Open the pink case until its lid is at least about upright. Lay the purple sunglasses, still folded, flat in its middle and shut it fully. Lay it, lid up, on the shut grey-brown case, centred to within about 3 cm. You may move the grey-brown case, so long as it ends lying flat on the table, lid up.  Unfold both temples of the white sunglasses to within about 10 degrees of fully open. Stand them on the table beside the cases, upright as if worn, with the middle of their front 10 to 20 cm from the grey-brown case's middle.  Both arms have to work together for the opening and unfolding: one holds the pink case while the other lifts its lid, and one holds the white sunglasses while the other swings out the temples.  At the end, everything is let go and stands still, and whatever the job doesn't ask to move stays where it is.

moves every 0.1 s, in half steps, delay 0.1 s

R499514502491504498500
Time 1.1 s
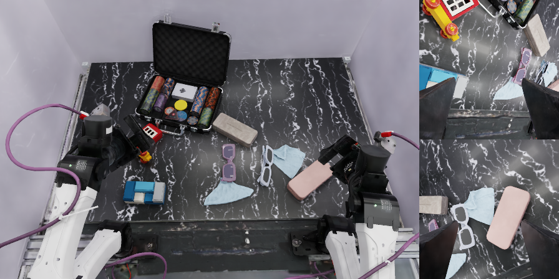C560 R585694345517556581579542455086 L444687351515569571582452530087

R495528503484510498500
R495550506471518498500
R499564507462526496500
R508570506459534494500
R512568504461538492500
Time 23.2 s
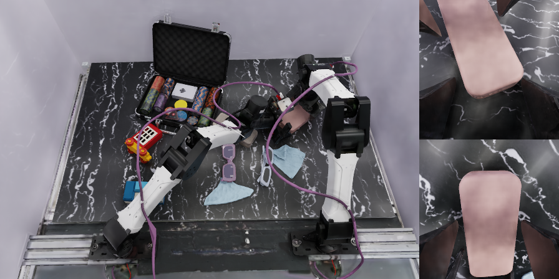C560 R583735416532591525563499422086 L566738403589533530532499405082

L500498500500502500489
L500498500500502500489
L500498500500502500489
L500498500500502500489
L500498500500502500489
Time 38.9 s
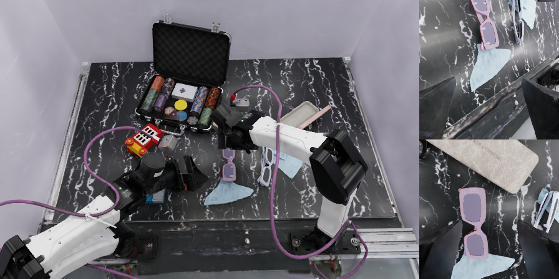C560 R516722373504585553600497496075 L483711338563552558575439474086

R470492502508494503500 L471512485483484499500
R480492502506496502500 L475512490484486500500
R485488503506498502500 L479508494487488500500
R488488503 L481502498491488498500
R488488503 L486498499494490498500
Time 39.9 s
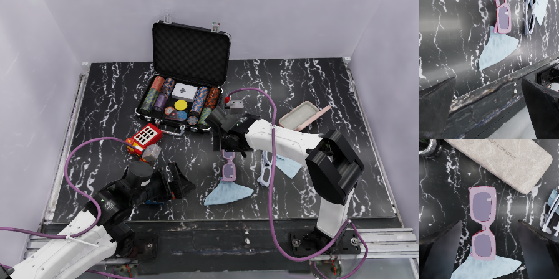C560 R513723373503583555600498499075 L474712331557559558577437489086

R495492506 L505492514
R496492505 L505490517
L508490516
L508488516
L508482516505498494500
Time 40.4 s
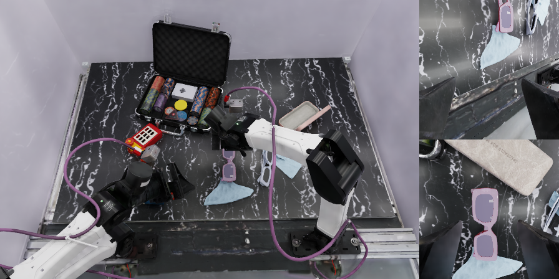C560 R512722373502583556600499499075 L473713331555561557577437491086

L507478513508498493500
L507478511508500493500
L506482505504502495500
L504486501
L502490501
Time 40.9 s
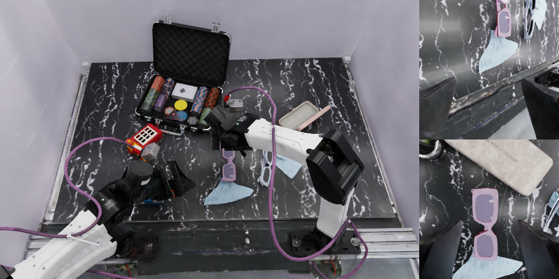C560 R512722373502583556600499499075 L474711333556558559576436491086

L501496498
hold
L501502496
L501502496
hold
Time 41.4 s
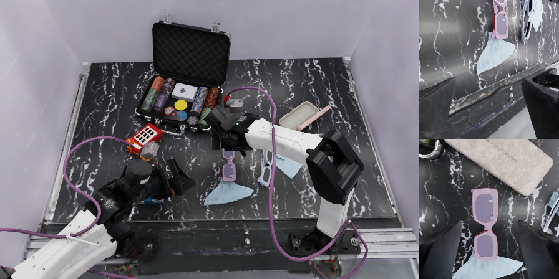C560 R512722373502583556600499499075 L474710333556557560576435491086

hold
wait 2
R494524501
R489548501
R489568501
R491584498
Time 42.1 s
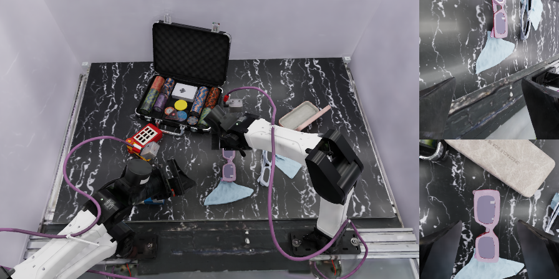C560 R510724375501582557600500499075 L474710333557557559575435491086

R499586492
R502578491
R502556491
R502540491
R503528490
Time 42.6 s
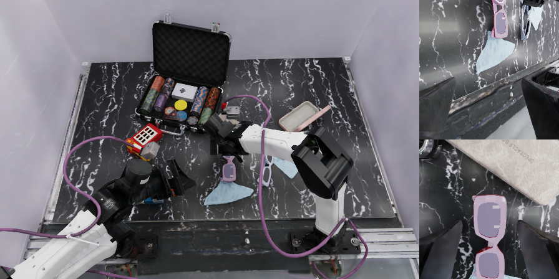C560 R510733375501582557600500499075 L474710333557557559575435490086

R506526489
R508526486
R510528485495502496500
R508524486495502496500
R506518492
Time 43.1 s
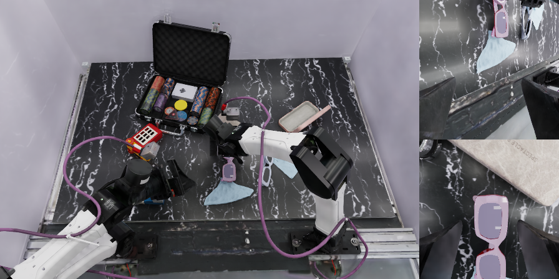C560 R510735374501583556600499499075 L474711332557558559576435490086

R504508498498502499460
R503502500500502500460
R500498500500502500469
R500498500500500500489
R500498500500500500489
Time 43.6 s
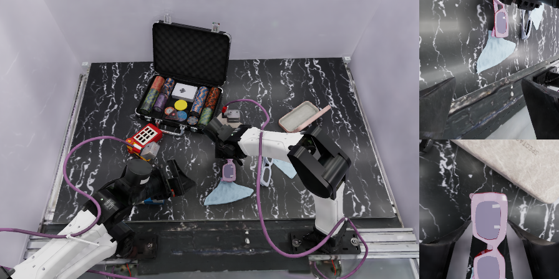C560 R511737373502583556600499498045 L474711332557558559576435490086

R500498500501500498489
R502472501
R502444501
R507416513500504500490
R511386529502508501490
R525386553503516505490
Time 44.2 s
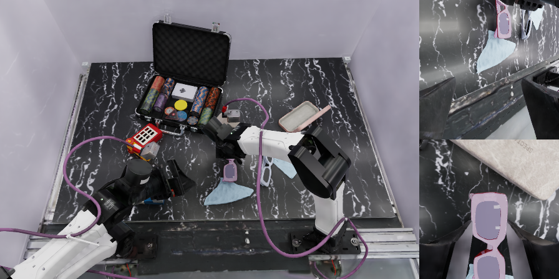C560 R511733374504584554600496498045 L474711332557558559576435490086

R548400565505524504490
R570422573502530501490
R559440554500524500490
R557454554502524501490
R557472554500524500490
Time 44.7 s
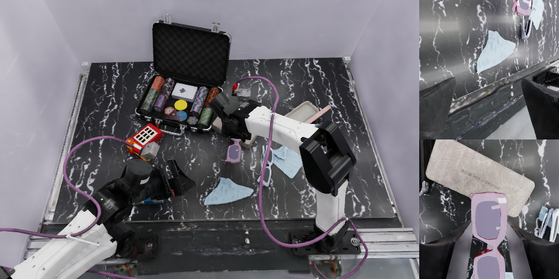C560 R518722385510583555599498484045 L474711332557558559576435490086

R568480566498528499490
R560484560498526499490
R563484559498526499490
R565484553500526500490
R572480561500528500490
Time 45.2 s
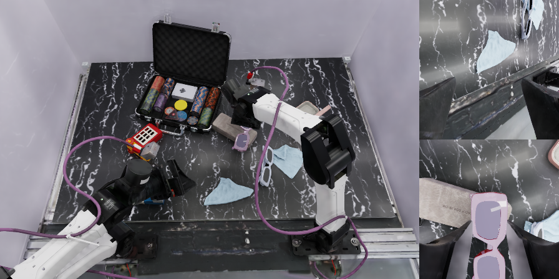C560 R528721394519583552595497470045 L474711332557558559576435490086

R565482553500524500490
R569482549501524498490
R571484545501524498490
R580482550500528500490
R571480545500524500490
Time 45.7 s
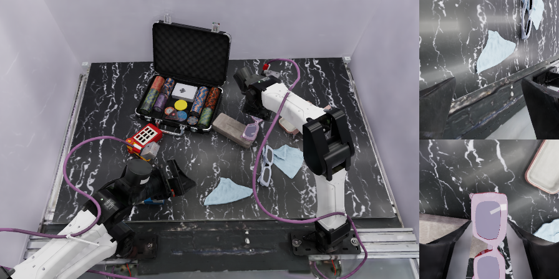C560 R539721403527583548590497456045 L474711332557558559576435490086

R576480542501526498490
R580482534500524497490
R587480538500528500490
R578482533500524500490
R583480530500524500490
